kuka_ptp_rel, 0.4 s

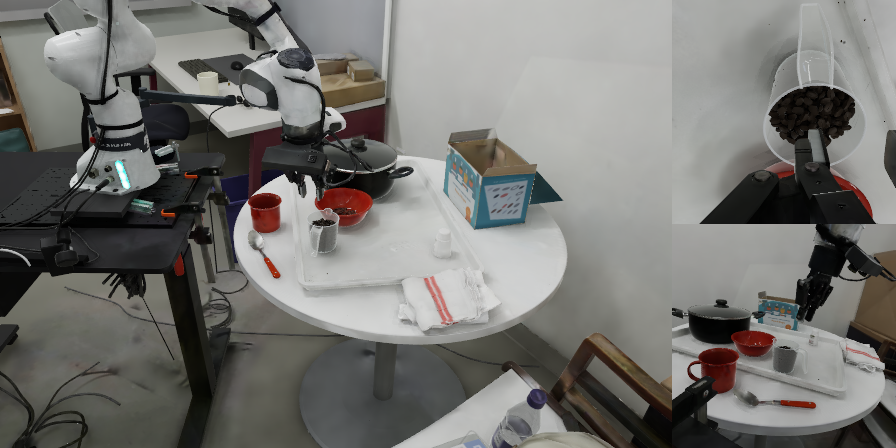R joints -38 17 17 -134 14 149 -106, 489 -149 185, 6 21 -98, -96 28 0, 35. Camera 570 -1215 767, -2 85 -53, 100 3 1

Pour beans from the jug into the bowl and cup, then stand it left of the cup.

PTP_REL {A1 0.19, A2 0.11, A3 -0.08, A4 0.29, A5 -0.60, A6 -0.35, A7 0.38}
GRIP(35.6)
